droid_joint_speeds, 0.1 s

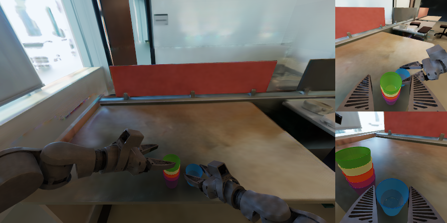R joints -83 -33 -7 -140 22 -41 2, 447 -81 91, 73 44 -52, 51 -86 0, 85. L joints 71 53 -15 -151 -54 56 -15, 419 55 237, 52 -67 -53, -79 -61 0, 104. Base. Camera 50 23 668, 85 2 -52, 1 -100 -2

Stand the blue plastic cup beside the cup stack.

[0.00, 0.00, -0.02, 0.09, -0.03, 0.09, 0.02, 0.35, 0.00, 0.00, 0.00, 0.00, 0.00, 0.00, 0.00, 0.12, 0.000, 0.000, 0.00]
